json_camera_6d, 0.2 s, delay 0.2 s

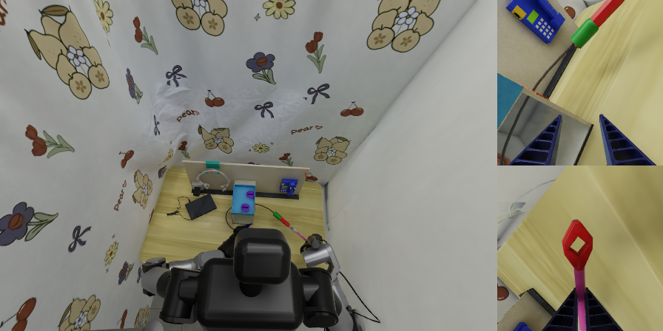R 302 391 1295, 13 14 98, -65 76 -2, 9. L 19 335 1346, 63 -39 67, 40 91 15, 43. Camera 1413, 2 -52 -85
{"right": {"position": [0.302, 0.391, 1.295], "rotation": [0.749, 0.634, -0.192, -0.649, 0.760, -0.024], "gripper": 0.009}, "left": {"position": [0.019, 0.335, 1.346], "rotation": [0.667, -0.173, -0.725, 0.397, 0.905, 0.150], "gripper": 0.043}}

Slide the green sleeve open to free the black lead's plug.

{"right": {"position": [0.302, 0.391, 1.295], "rotation": [0.752, 0.630, -0.193, -0.646, 0.763, -0.024], "gripper": 0.000}, "left": {"position": [0.040, 0.329, 1.348], "rotation": [0.700, 0.141, -0.700, 0.150, 0.930, 0.336], "gripper": 0.044}}
